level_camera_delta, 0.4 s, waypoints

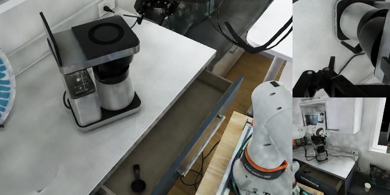R 10 537 781, -36 93 -4, -84 -34 -41, 77. Camera 1057, 0 76 65, 100 0 0

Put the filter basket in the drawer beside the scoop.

R479500494500501500441
